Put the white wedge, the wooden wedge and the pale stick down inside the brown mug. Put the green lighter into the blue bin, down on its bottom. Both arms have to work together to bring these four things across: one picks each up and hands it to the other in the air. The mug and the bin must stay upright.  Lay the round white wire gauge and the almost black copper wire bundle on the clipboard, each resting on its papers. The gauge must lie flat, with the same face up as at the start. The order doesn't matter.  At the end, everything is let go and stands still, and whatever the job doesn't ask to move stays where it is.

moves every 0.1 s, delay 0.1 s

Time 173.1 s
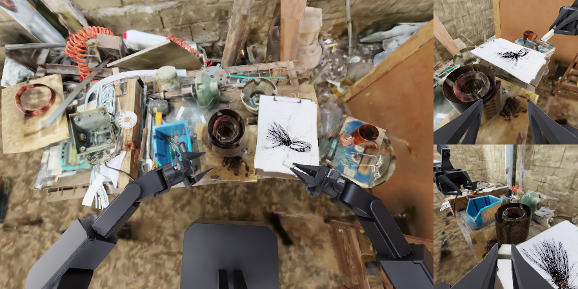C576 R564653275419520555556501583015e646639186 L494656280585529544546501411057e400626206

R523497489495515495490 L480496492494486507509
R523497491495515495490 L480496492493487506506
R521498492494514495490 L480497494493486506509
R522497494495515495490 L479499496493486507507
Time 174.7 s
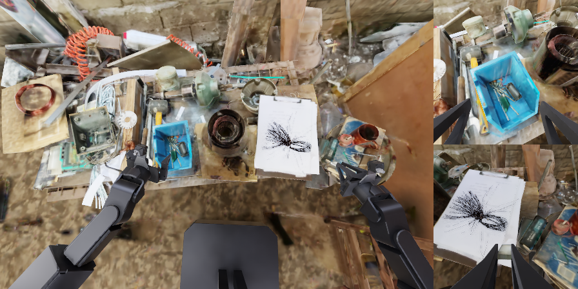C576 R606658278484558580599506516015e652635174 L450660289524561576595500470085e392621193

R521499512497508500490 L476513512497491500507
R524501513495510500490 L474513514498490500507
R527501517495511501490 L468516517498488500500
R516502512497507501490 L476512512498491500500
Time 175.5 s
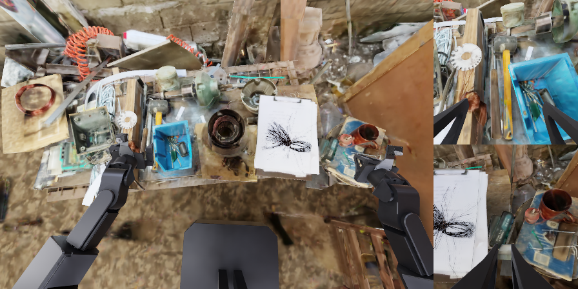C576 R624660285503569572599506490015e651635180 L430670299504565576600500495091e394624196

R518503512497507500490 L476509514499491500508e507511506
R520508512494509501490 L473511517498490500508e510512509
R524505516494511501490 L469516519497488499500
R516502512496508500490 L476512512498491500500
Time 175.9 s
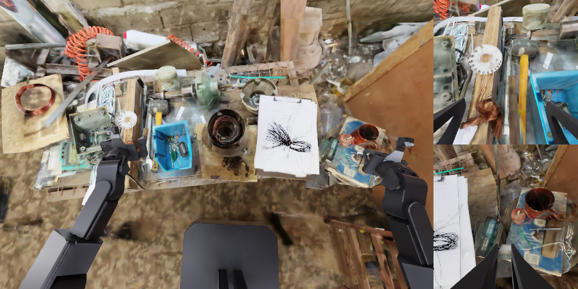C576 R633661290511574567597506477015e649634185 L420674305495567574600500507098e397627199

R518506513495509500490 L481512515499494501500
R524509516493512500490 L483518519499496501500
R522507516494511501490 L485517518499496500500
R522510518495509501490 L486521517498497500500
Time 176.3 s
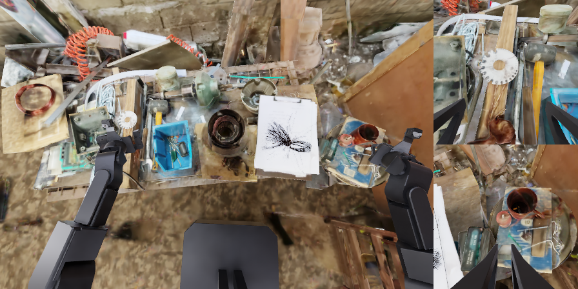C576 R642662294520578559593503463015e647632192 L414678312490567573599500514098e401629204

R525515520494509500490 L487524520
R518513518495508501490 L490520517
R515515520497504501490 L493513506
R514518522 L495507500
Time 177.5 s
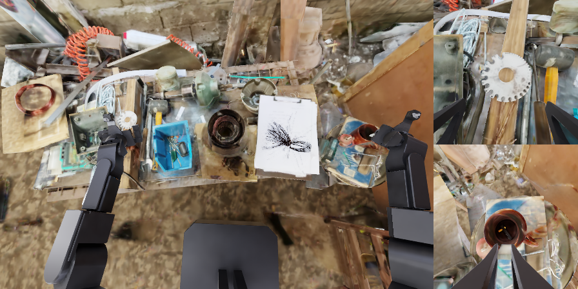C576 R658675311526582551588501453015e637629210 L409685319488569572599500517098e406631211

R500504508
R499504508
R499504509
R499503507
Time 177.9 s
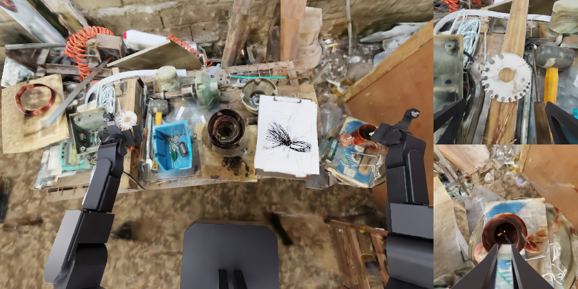C576 R659677313526582551588501453015e635628213 L409685319488569572599500516098e406631211

R498501504
R496500503
R496499504
R495499503
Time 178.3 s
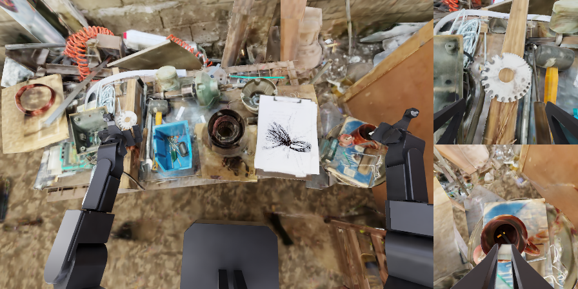C576 R660678313526582550588501452015e634627214 L409685319488569572599500516098e406631211

R496499503
R495498504
R497498503
hold
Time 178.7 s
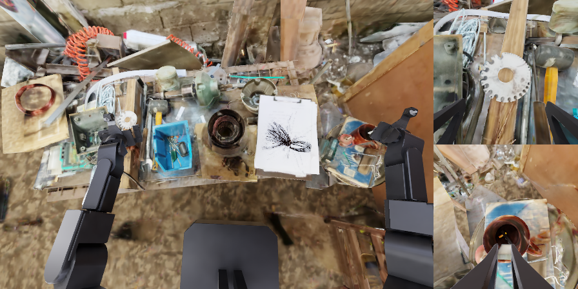C576 R659678314526582550588501453015e634627214 L410685319488569572599500516098e406631211

hold
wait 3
R504511502501501499490 L499506503
R508521505502501498490 L497511506
R506528504 L496515507
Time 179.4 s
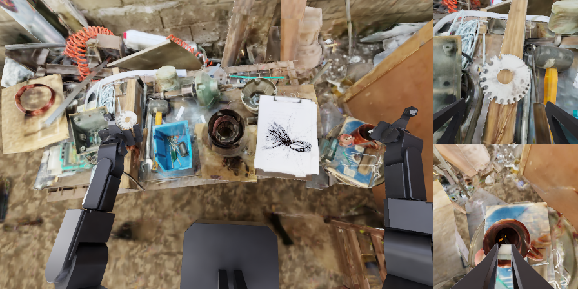C576 R660680316527581553588501453015e632627216 L410686320489568572599500516098e407631212

R506527502499502500490 L494515507
R506522499 L493511508
R505520496 L493507509
R503513496 L494503510
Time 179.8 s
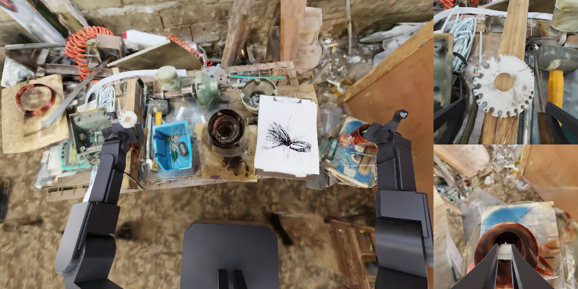C576 R661689318528580553588501452015e627626221 L409690324489568572599500515098e411632216

R501505498 L494502510
R500499501500500500514 L494502510
R499499501500500500514 L494502510
R498499502500499500512 L494502510
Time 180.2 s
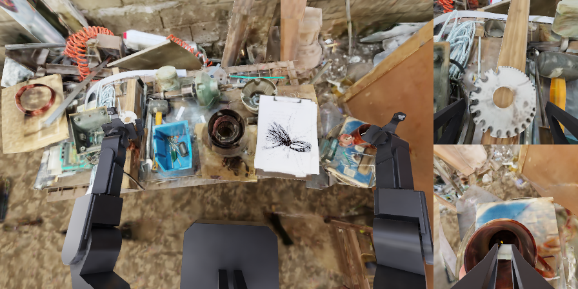C576 R662691316528581552587501451021e626625223 L408691329489568572599500515098e415630221

R498500502 L494503509
R497490497 L494503504
R496480493 L494503499
R495472495504497499500 L496502498500500500460
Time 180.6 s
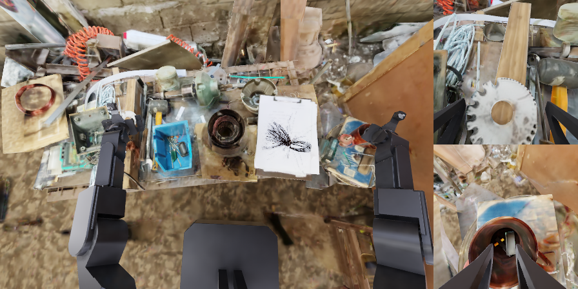C576 R660688317528582550587500451027e627626221 L408691332489568572599500516098e420628226

R502473489 L497501498500500500460
R502483493 L496502498500499500460
R502493498 L496501498500499500460
R504502496 L497502498500500500460
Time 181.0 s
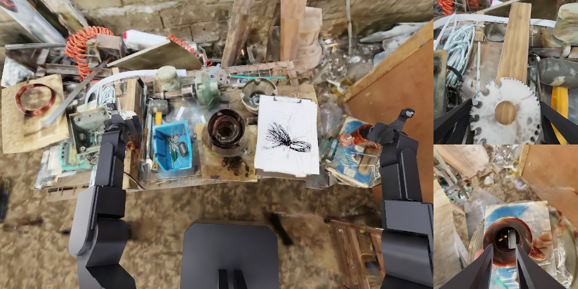C576 R659680315529580553588500452027e633628215 L408691332489568572599500516081e420628226

R505503495 L499502498500500500460
R505503495 L499494499
R505503495 L501485500
R505503495 L501485501
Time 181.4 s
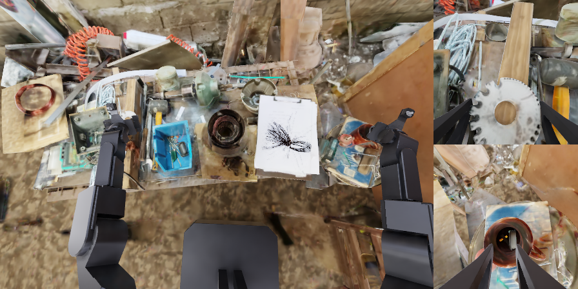C576 R658680315528580553588500452027e633628214 L407690332488569572599500517081e419628226

R505502496 L501485502
R503500498 L501487500
L501485501
L500486501
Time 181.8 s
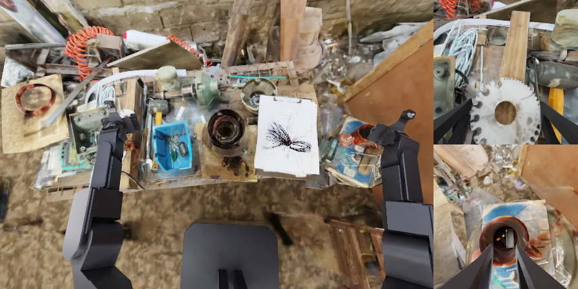C576 R660680314529580552588500452027e633629214 L408686332488568572599501516081e417627224

L500488501
L501488501
L501488501
L500488501
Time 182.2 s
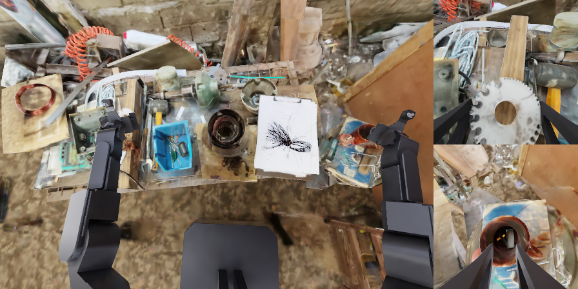C576 R660680314529580552588500452027e633629214 L408683332488569572599501516081e415627223

L500491501
L500493501
L499494501
L499495501
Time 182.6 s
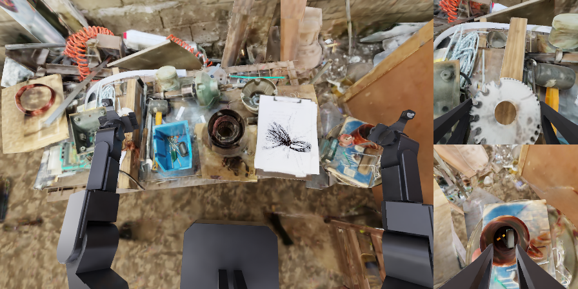C576 R660681314529580552588500452027e633629214 L408682332488569572599501515081e415626223

L498495501
L498495501
L499496501
L500497501
L501498501
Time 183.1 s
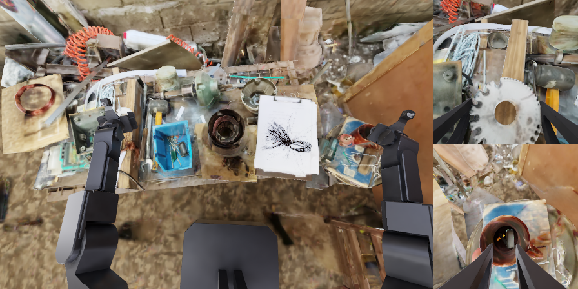C576 R660681314529580552588500452027e634629213 L407681332488568572599501516081e414626222

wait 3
R497493494 L512493494500503500490
R494487488 L525487488500505500490
R491482487 L535483486501508500490
R492486494 L528495490500507500490
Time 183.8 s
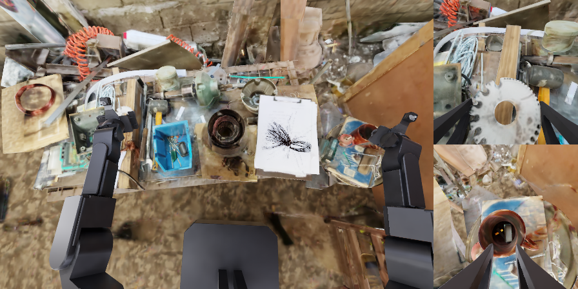C576 R659678310529581551587500451027e636630210 L412675329490568573599500513081e411626219

R489486496 L528495491501507500490
R488485490 L528492487500506500490
R489483487 L534490483499507500490
R493487493 L524494489500505500490
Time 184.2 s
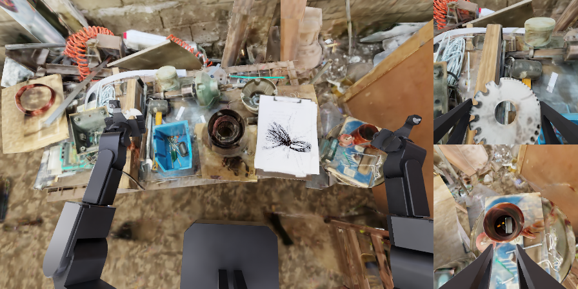C576 R656673306529581551587500451027e640631205 L422671325496568573600500506081e408627215

R492487494502497499500 L527494490501506500490
R490488488503498499500 L528496486499506500490
R491486484504498498500 L535494483499508501490
R492490491502497498500 L525497490500505501490e500508495
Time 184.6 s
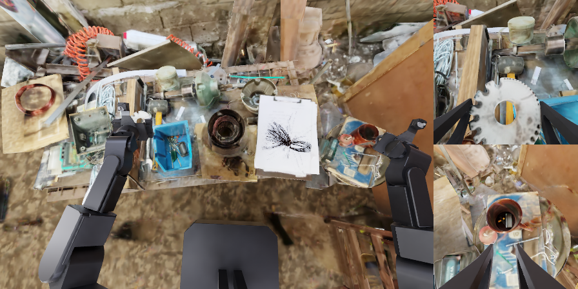C576 R653669301529579554588500452027e643632199 L432667321501568574600500499081e406627213

R489489492505496498500 L526500489500507501490e501510496
R488489487508495497500 L531502487499507499490
R488490481508494496500 L539499486500509500490
R487488481507494496500 L541499487500510500490
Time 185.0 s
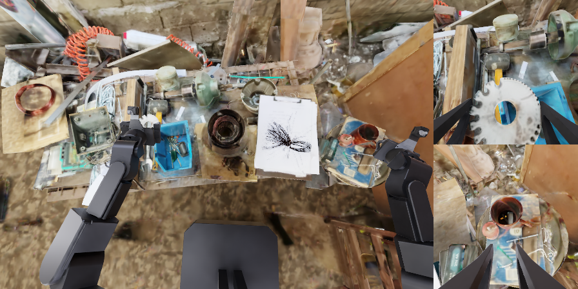C576 R650665296529574561590501457027e647633191 L441665316507568573600500491081e405629211

R484485483508494497500 L542503486499511500490
R485487483509494497500 L543506485499511500490
R486489482508494497500e505507475 L544509485499511501490
R486489481508494497500 L544510485499511501490
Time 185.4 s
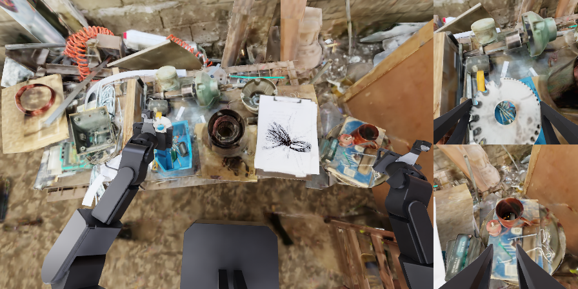C576 R646661288527565571593501463027e650634181 L454662312516567573598500479081e406629212

R487487483509495496500 L544509485499511500490
R492491489505496497500 L530509489499507500490
R496496497 L530509489499507501490e510512503
R499498501 L534509487498509501490e511513504
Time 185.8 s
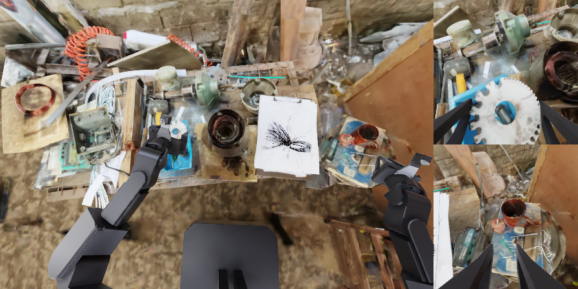C576 R642658283525558578595500469027e652636173 L467662309523567571595501468081e409631213

L545509485498510499490
L529504491500506499490
L528504491500507500490
L533506488499508500490
